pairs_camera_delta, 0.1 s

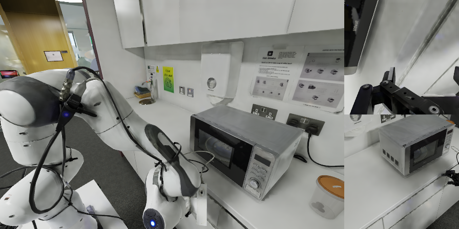R 107 361 670, 46 20 86, -4 98 -20, 88. Camera 593, -3 -91 -42

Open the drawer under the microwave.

position x=+25 y=+59 z=-35 rotation rx=+8.2 ry=+12.7 rz=+18.5
